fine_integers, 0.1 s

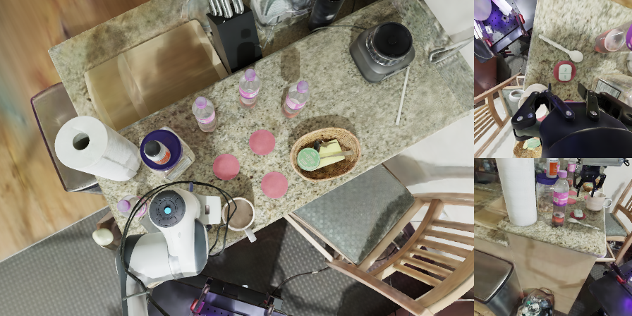R 459 197 111, -1 -3 -100, 50 87 -3, 66. Camera 487 80 1079, 16 5 -99, 28 -96 0
45906,19672,11087,8063,30343,-521,6552

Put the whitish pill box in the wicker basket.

45643,20998,8860,7649,30494,-84,6619
